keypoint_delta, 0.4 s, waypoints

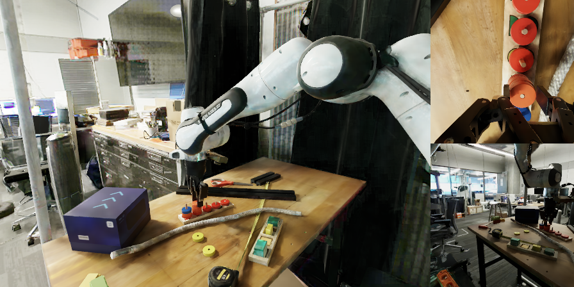R -84 412 762, 0 100 0, 50 0 -87, 35. Camera 471, -1 25 97, 100 5 0

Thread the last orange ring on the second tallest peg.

R499500500493499512508499488
